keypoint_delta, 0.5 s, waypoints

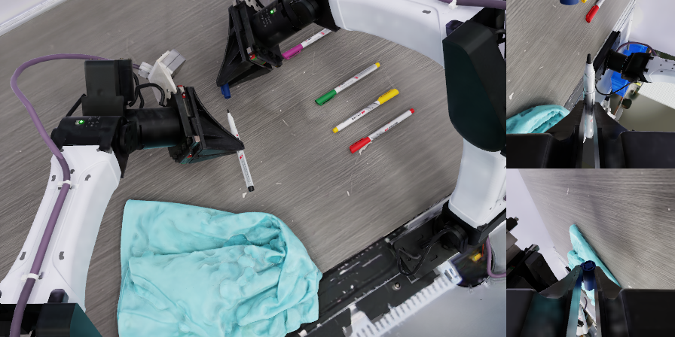R -45 657 280, -77 60 -23, 59 80 8, 13. L -33 636 165, 84 49 23, 46 -87 17, 9. Camera 759, 0 98 19, 100 0 0

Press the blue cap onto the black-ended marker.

R495485505496486489476468490 L501497508495506507503490510
